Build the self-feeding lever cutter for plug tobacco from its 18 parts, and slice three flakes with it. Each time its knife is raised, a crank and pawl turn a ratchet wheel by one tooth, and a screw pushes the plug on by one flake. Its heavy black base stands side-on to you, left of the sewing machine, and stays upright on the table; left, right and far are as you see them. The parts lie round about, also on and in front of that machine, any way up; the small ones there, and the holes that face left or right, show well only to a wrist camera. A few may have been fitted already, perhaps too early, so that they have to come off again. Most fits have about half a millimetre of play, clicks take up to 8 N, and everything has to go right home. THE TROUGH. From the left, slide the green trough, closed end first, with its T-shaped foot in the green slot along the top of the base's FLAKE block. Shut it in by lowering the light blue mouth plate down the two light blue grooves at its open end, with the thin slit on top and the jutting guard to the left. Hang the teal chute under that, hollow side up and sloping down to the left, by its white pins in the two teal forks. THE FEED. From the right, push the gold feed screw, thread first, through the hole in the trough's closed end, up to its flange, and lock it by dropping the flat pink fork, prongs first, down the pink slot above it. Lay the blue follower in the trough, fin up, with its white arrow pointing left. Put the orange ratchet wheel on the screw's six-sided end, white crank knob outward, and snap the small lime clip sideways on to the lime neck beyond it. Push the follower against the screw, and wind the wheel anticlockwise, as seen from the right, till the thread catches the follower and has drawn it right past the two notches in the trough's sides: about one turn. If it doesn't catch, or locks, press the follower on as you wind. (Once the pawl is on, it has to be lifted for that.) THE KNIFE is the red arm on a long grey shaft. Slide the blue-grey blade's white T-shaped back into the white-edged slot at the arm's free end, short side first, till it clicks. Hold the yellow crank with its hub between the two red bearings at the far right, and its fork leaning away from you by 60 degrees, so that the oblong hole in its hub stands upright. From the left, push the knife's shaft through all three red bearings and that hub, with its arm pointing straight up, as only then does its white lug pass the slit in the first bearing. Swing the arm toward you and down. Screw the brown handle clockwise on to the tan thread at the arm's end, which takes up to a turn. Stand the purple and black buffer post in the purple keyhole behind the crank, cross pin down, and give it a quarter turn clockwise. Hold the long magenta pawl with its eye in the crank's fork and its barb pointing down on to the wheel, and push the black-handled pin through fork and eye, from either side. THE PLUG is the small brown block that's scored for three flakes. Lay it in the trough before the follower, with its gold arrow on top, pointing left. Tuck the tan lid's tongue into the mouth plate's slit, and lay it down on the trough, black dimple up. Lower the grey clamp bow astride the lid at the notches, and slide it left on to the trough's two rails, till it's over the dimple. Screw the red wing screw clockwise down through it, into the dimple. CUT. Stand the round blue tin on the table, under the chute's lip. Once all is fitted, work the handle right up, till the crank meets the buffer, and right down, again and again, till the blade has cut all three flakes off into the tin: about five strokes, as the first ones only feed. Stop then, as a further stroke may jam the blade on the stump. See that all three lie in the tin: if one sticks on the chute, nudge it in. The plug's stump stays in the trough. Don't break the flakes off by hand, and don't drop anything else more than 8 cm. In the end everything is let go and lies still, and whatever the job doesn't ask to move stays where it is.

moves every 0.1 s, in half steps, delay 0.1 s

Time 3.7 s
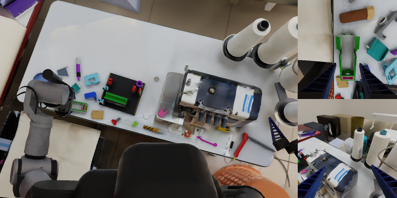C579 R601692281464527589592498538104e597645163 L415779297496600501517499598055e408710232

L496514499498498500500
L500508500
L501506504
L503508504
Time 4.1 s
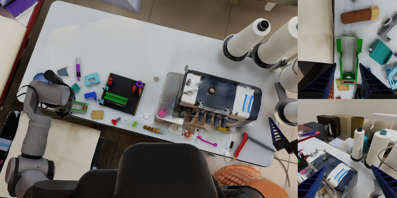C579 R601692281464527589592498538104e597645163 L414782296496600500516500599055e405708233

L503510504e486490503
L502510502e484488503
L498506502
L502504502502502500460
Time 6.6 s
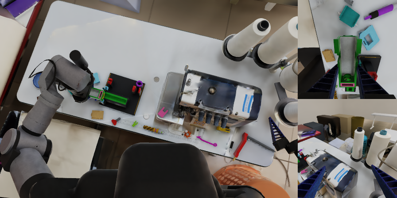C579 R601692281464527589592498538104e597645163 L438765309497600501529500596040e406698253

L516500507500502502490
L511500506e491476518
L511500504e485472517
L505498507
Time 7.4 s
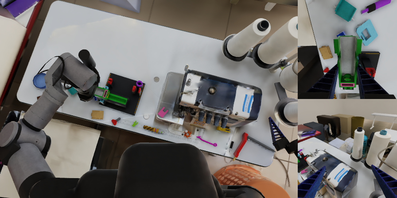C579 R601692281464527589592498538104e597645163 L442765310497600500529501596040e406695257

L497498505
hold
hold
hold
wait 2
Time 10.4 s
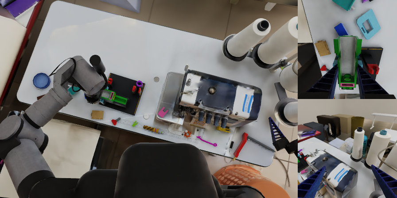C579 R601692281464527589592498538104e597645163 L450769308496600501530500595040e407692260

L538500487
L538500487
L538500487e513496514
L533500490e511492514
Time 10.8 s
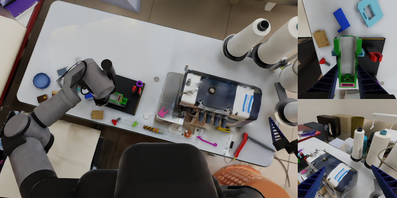C579 R601692281464527589592498538104e597645163 L457769305496600501530500596040e410693261

L523500494
L519500494
L519500494
L519500494
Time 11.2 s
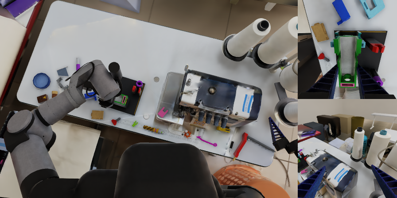C579 R601692281464527589592498538104e597645163 L462769304496600501530500595040e412693263

L511500496e499490508
L509500496e498486511
L507500497
L509500496
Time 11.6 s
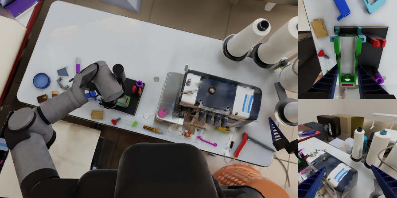C579 R601692281464527589592498538104e597645163 L464769303496600501530500595040e413692265

L510500498
L510500498
L507500497
L506500497
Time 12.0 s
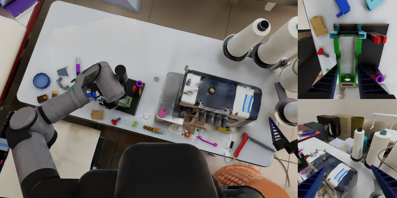C579 R601692281464527589592498538104e597645163 L465769303495600501530500595040e413692265

L506500499e499492506
L504500499e499492504
L504500499
L506500499
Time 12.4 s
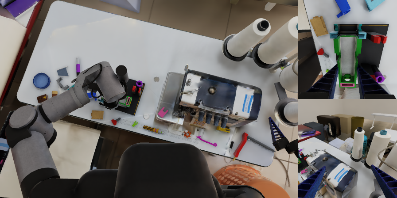C579 R601692281464527589592498538104e597645163 L465769303495600501530501595040e413691266

L506500499
L504500497
L504500497
L504500499
L504500499
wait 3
L502500500500500500514
L500500500500500500513
L500500500500500500511
L489500504
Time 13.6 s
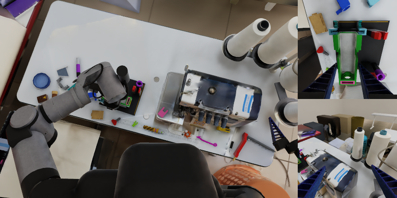C579 R601692281464527589592498538104e597645163 L467769302496600501531500595051e414691266

L489476504
L489452504501496504500
L484460513504482499500
L477480519504466497500e478480500
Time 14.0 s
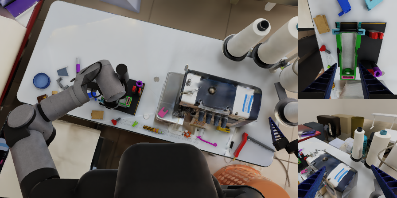C579 R601692281464527589592498538104e597645163 L466762303496600502526499597051e412689266

L471494518502460498526e477484496
L473494521504462499526
L473496519504460497516
L473498519504460497500
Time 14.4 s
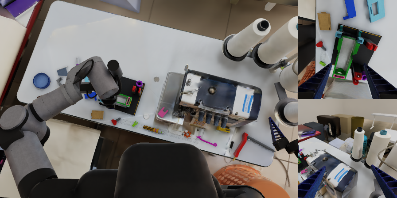C579 R601692281464527589592498538104e597645163 L462761307499600502496498600076e409687265

L473498519504460497500
L473500519506460497500
L471500520506460499500
L473500517504462497500
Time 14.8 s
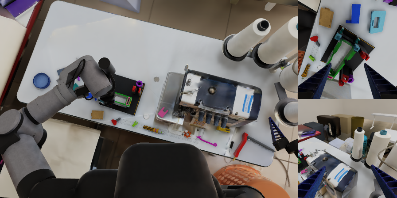C579 R601692281464527589592498538104e597645163 L458761310501600505468495594077e406688263

L473498519504462497500
L469500520504460497500
L471500520504460497500
L469500520504460497500
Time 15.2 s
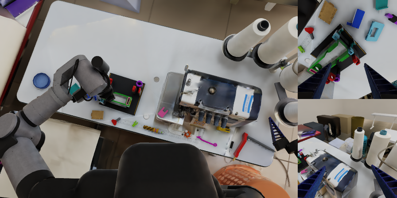C579 R601692281464527589592498538104e597645163 L454760313502600508445495584077e404689261

L471500520506460497500
L469502520506460497500
L471504518504462497500
L469504518504460497500
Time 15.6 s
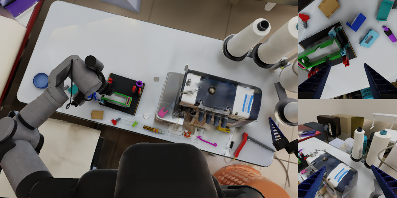C579 R601692281464527589592498538104e597645163 L449761318503599512421495562077e403690258

L468510514506460497500
L470516512506462497500
L469522508504462499500
L469524510504460499500
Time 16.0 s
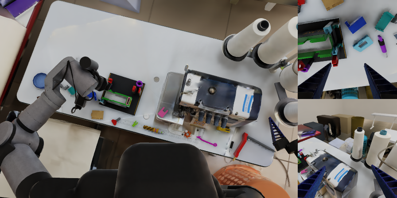C579 R601692281464527589592498538104e597645163 L444763321501599517407495537077e402693255

L469530506504460499500
L471534505504460499500
L472536503506460499500
L474536503506460499500
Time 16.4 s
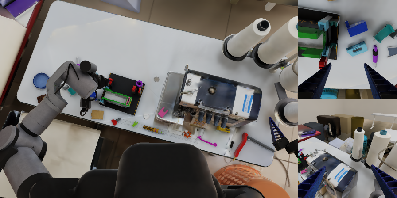C579 R601692281464527589592498538104e597645163 L440768322498598520401496511077e403696252

L482524499502478500500
L484520501502482500500
L482522503504476499500
L483526497502476500500
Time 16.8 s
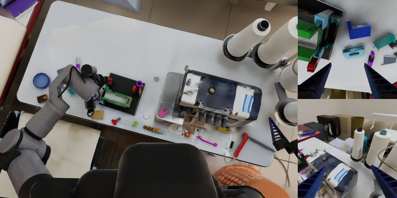C579 R601692281464527589592498538104e597645163 L438774323496597523401498490077e406700250

L486514499502486502500e516522485
L486510501502488502500e517524485
L487514496500486500500
L487514496500486500500
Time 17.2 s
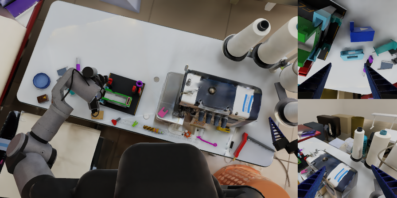C579 R601692281464527589592498538104e597645163 L437777323494597524402499480077e409704247

L487512498500488502500
L487510498502490502500e520520486
L489510498502490502500e523524483
L489514494500488500500
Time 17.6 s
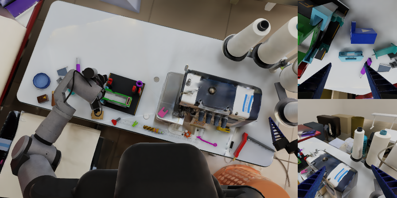C579 R601692281464527589592498538104e597645163 L436779323493596525404500473077e411707246

L489508498498492500500
L489504498
L492500499e509508494
L492500499e507508495
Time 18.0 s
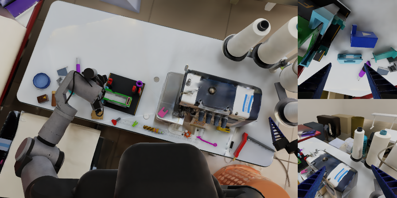C579 R601692281464527589592498538104e597645163 L436780323492597525404500471077e413708245

L491502496
L491500498
hold
hold
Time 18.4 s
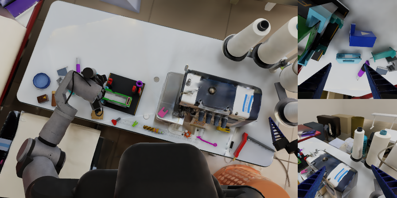C579 R601692281464527589592498538104e597645163 L435780323492597524405499470077e413709244

hold
hold
hold
L498514500
L496522503500498500500
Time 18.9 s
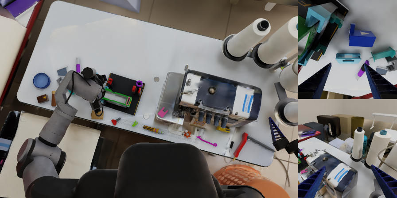C579 R601692281464527589592498538104e597645163 L434780323492597524405499470077e414709244

L496520503
L499516504e519512494
L501514506e521514494
L501514504
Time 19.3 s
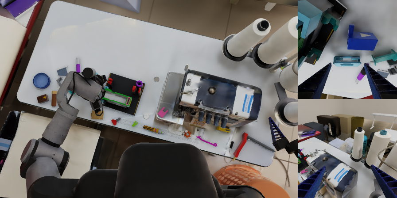C579 R601692281464527589592498538104e597645163 L434784323491597524405499469077e416710244

L498506502
L501504504
L501506506
L499508506
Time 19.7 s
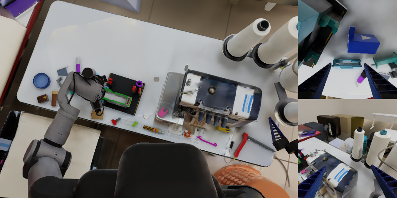C579 R601692281464527589592498538104e597645163 L433786323491597523405499469077e418711243

L501508506
L503504506e512506498
L503500506502500500460e510506498
L500500502502498500460
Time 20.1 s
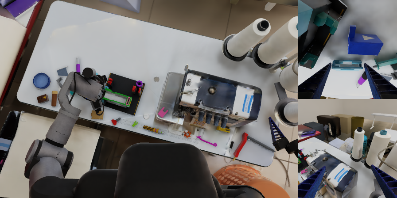C579 R601692281464527589592498538104e597645163 L434787324491597524405499469064e419712244

L498500500500500500460
L500500500500500500460
L500500500500500500460
L500500500500500500460
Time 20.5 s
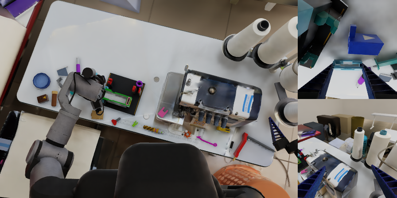C579 R601692281464527589592498538104e597645163 L433787324491597524405499469064e419712244

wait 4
L500480500496506503490
L502462498493514505490
L504460501492524510490
L504470499488530512490
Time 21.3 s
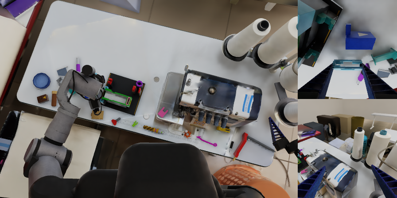C579 R601692281464527589592498538104e597645163 L433782323489597520403494478064e418710246

L504476497486532515490
L504476499486532515490
L505478495486532515490
L504476497486532515490
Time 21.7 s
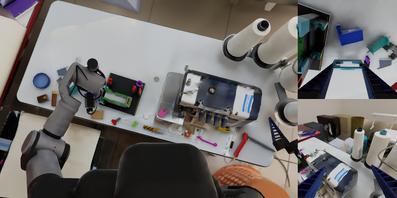C579 R601692281464527589592498538104e597645163 L434778322484598514401484500064e417707251

L503478495486532515490
L504476497486532515490
L503478495484532515490
L504476497486532515490
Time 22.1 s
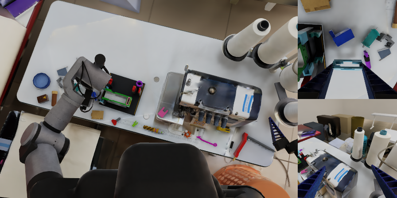C579 R601692281464527589592498538104e597645163 L435773321475597508408474529064e418703257

L505478495486532515490
L507478495486532515490
L507478495486532515490e502472530
L507480495486532515490e502470530
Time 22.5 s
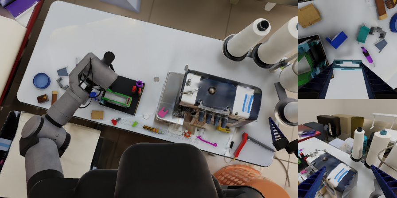C579 R601692281464527589592498538104e597645163 L436770319467594504420470552064e420699262

L504480497487534517490
L509480494484532515490
L511482492484532515490
L511482494486532515490e509472527
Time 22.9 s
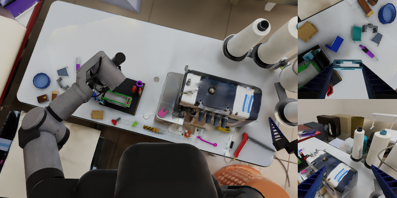C579 R601692281464527589592498538104e597645163 L436766318458591503437468570064e421695266

L511484492486532515490e507468527
L508480499489534516490
L509484494487532517490
L513486494487532517490
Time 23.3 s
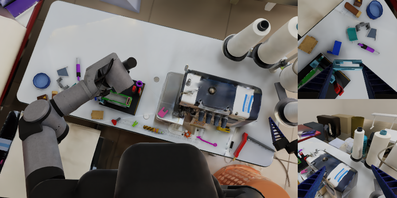C579 R601692281464527589592498538103e597645163 L438763316448585506462471588064e424690271

L513486494485532517490e517470525
L513486492484532515490e515464528
L508482499489532516490
L511484494487532517490
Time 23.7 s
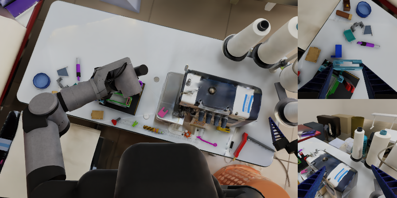C579 R601692281464527589592498538103e597645163 L440760314440579509486478596064e428685275

L515486491485532517490
L513486494487534517490
L514490489487532517490
L514494487487528517490
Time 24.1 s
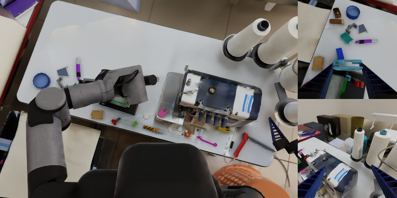C579 R601692281464527589592498538103e597645163 L443758312434573515510488599064e432682278

L509494492492520512490
L507498495495514507490
L507500495495512505490e519476513
L509500492495512505490e523472514
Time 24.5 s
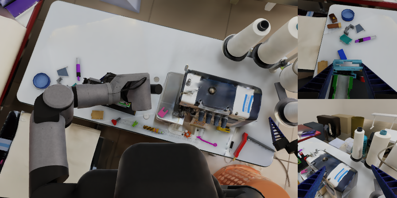C579 R601692281464527589592498538103e597645163 L444758310431570519522496597064e436679280

L508496499497512507490
L509502492495510507490
L507502493495510505490
L504500497496506503490e516480507
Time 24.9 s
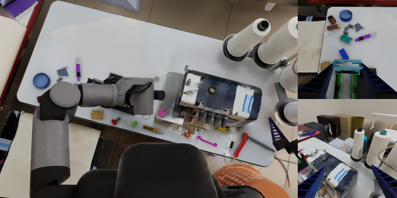C579 R601692281464527589592498538103e597645163 L446758309430568522529499596064e439676281

Le514478508
L503496506
hold
hold
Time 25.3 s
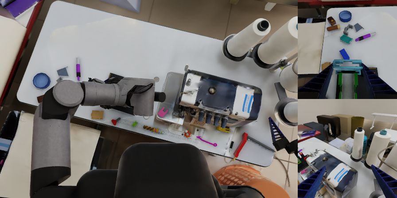C579 R601692281464527589592498538103e597645163 L446758309430568522530500595064e440674282

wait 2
L506502499504500499490
L510506498506500499490
L508508499
L502510498e521484506
L500514500e523482506
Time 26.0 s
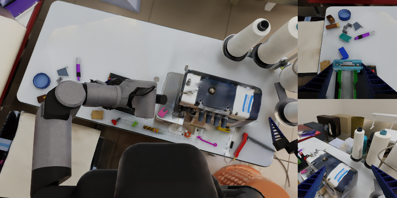C579 R601692281464527589592498538103e597645163 L447760308430567524530498595064e442675282

L501514504
L500518502
L500522500
L500522500
